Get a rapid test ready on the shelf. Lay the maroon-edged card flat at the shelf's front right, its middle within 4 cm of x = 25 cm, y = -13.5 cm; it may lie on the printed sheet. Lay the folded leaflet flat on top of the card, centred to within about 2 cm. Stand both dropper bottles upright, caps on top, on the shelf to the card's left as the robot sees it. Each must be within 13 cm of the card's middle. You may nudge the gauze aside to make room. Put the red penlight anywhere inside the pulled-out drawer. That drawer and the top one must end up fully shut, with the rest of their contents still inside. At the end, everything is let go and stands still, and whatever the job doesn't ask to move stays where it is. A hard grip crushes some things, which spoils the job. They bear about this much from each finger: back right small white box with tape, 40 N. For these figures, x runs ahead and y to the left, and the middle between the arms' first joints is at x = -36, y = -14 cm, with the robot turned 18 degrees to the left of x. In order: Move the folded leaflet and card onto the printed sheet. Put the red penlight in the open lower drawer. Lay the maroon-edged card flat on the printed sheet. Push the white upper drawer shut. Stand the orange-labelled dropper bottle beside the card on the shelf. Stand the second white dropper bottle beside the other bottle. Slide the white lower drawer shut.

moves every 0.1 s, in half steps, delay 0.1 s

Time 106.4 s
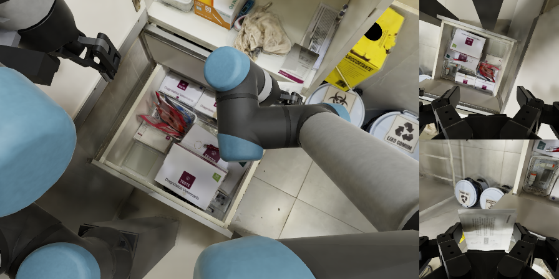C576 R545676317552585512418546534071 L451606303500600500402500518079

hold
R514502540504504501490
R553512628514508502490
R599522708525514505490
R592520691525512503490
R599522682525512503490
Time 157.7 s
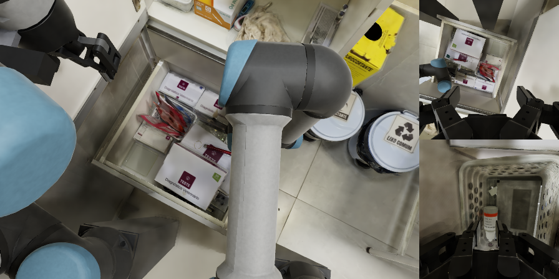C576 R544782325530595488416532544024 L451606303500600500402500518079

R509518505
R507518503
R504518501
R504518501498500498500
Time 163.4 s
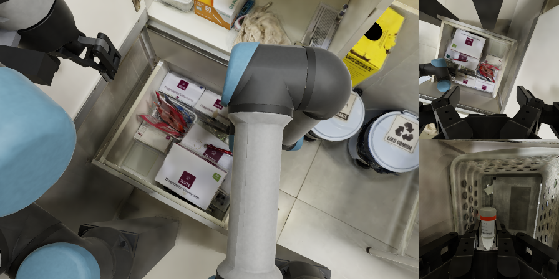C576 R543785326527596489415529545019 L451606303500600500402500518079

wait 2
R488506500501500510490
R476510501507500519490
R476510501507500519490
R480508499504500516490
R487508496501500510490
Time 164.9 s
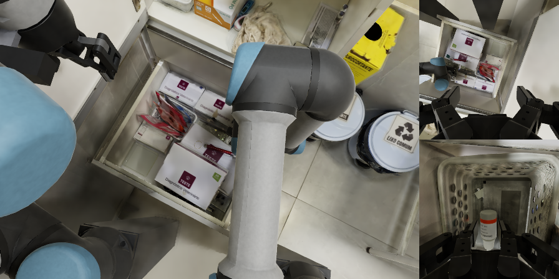C576 R540788326518598492413520546030 L451606303500600500402500518079

R504514501
R502508502
R503504504
R503502504500500500470
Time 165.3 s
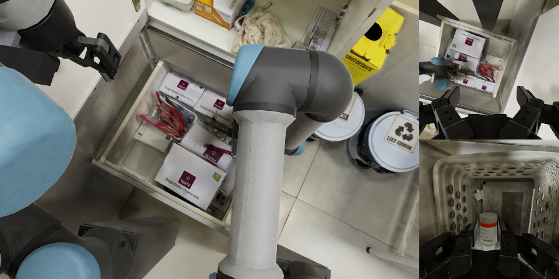C576 R541790325518598492413520545030 L451606303500600500402500518079

R501502504500500500470
R500500502500500500470
hold
R491452495500500500478
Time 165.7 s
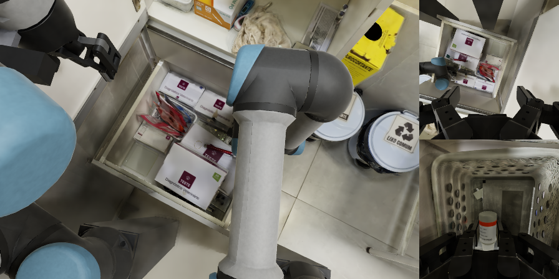C576 R541791326518598492413520545023 L451606303500600500402500518079

R482406490500500500477
R483408492500500500477
R485424494
R490450497
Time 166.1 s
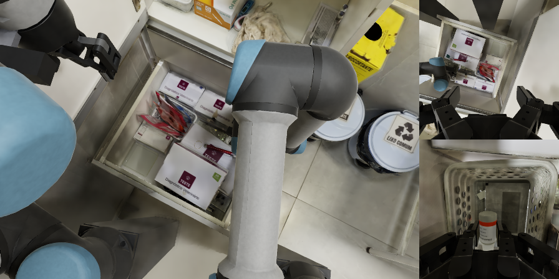C576 R540784325518598492413520545023 L451606303500600500402500518079

R494472499
R496482501
R496490501
R498496500
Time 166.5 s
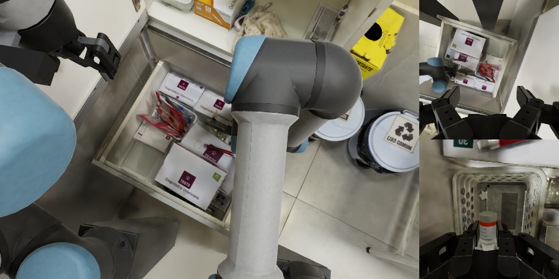C576 R539779324518598492413520545023 L451606303500600500402500518079

hold
hold
hold
hold
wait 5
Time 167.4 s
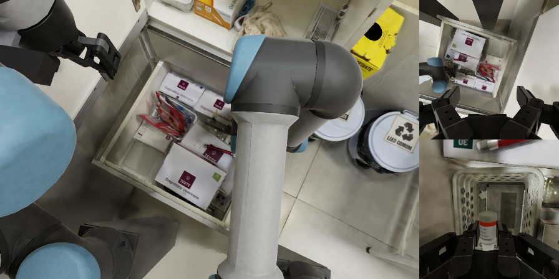C576 R539779325518598492413520546023 L451606303500600500402500518079

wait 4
R489466495508500497490
R480434489517498493490
R469402484525496490490
R463380481529496490490
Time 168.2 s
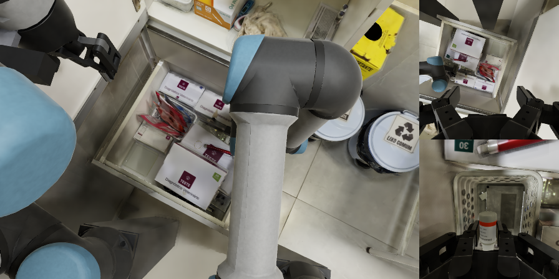C576 R538776324519598494413519546023 L451606303500600500402500518079

R461368479533496487490
R458362478533496487490
R466354491542494486490
R476348503550492483490
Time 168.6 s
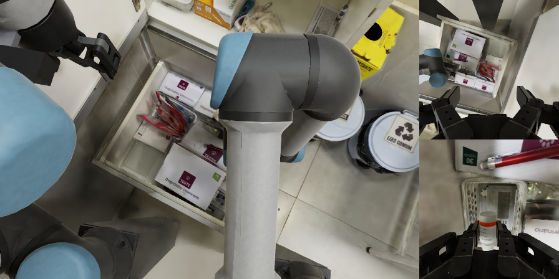C576 R533762321524597507413518546023 L451606303500600500402500518079

R484342516558490480490
R491336523562490479490
R494334527563490477490
R494332527563490477490
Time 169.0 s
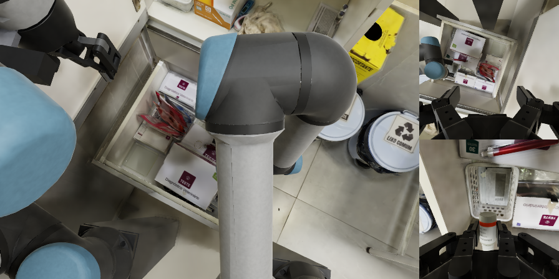C576 R531744323530591529413514547023 L451606303500600500402500518079

R494330527565490476490
R494330527566490478490
R496330527566490478490
R496330527566490478490
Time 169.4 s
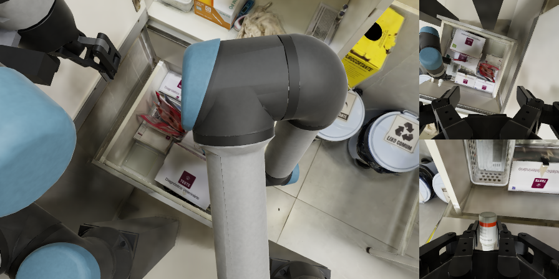C576 R531725326537576553412510546023 L451606303500600500402500518079

R495330525565490476490
R495330525565490476490
R495330523565492476490
R495332523565492476490
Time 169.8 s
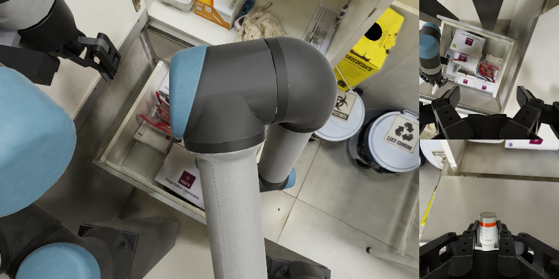C576 R531705330540555573411506544023 L451606303500600500402500518079

R495334521566492478490
R493334521566490478490
R494374515548492483490
R495414509533496487490
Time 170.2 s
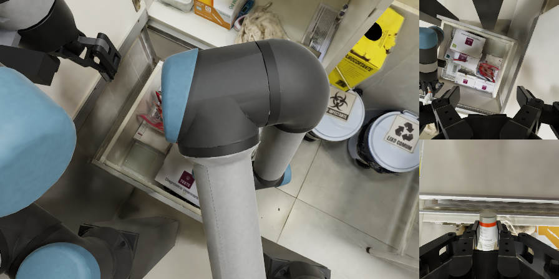C576 R530685333541530586409503542022 L451606303500600500402500518079

R497452505519498493490
R498474502510500497490
R498486500
R498492500
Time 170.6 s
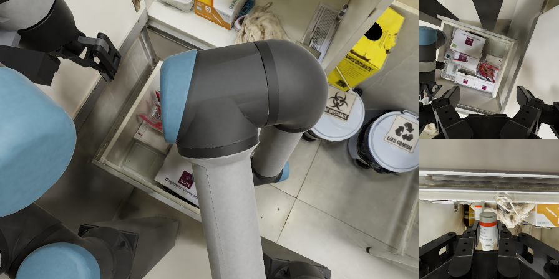C576 R530678334541519589409502541022 L451606303500600500402500518079

R498494500
R498496500
hold
hold
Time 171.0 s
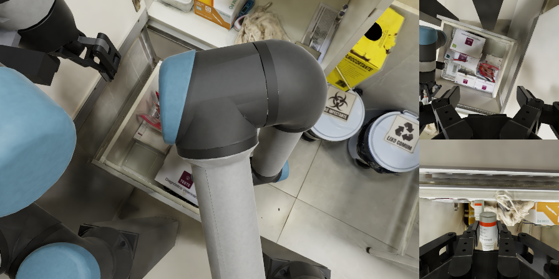C576 R530677334541518589409502541022 L451606303500600500402500518079

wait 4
R508506525508498499490
R525516577523494495490
R546526621538492486490
R553530628544492484490
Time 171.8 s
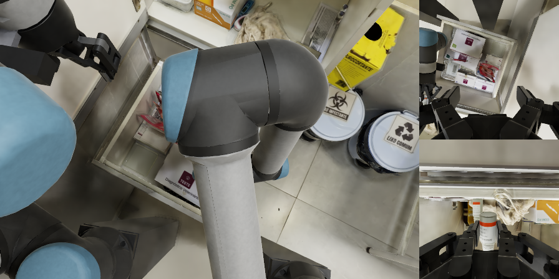C576 R530677338540514590409501541022 L451606303500600500402500518079

R546524598534496485490
R533518562523498489490
R521512531513500492490
R510510515505500495490
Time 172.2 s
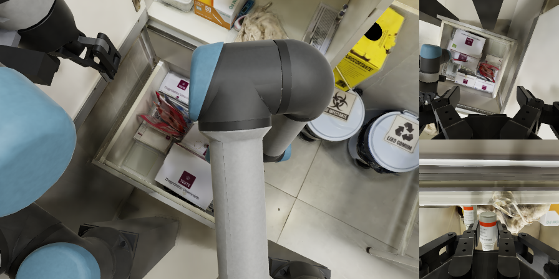C576 R535679351538498592408500538022 L451606303500600500402500518079

R505508505
R502508502
R502508500
R502506498
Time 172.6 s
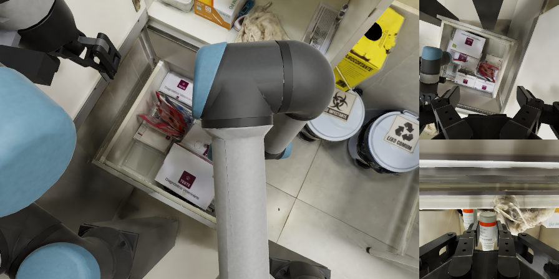C576 R536680352538496592408500538022 L451606303500600500402500518079

hold
hold
hold
hold
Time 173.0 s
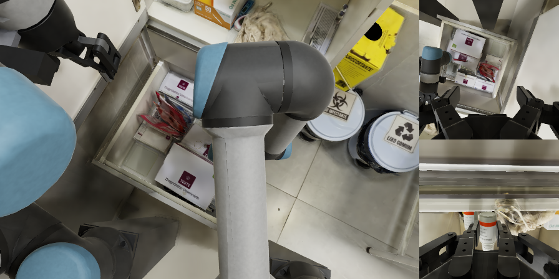C576 R537681352538496592408501538022 L451606303500600500402500518079

hold
R500500500
R500502502
hold
R501504504
R501504504
R501506504
R501506504
R503506504
R503506504
R503506504
R501508504
